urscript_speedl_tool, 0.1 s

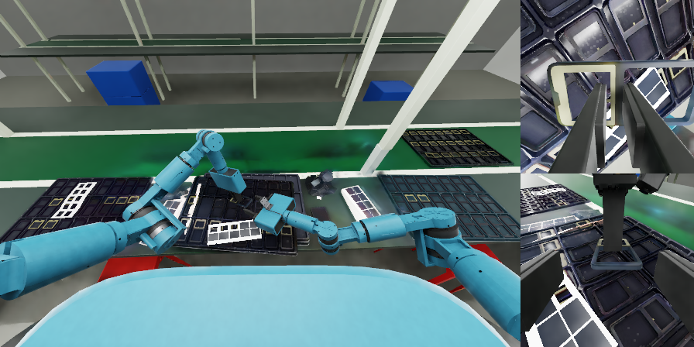R -29 611 376, -77 37 52, 57 0 82, 67. L -94 644 428, 31 93 -21, 76 -37 -53, 11. Base. Head 0 48. Camera 770, 0 75 66, 100 0 0

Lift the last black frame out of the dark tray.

speedl(in_tool([-0.031, 0.037, 0.018, -0.06, -0.04, -0.01]), a=5) # right
rq_move(13) # right
speedl(in_tool([-0.018, 0.027, -0.005, -0.01, 0.02, -0.04]), a=5) # left
rq_move(233) # left
set_base([0.000, 0.000, 0.00])
set_head([0.00, 0.00])
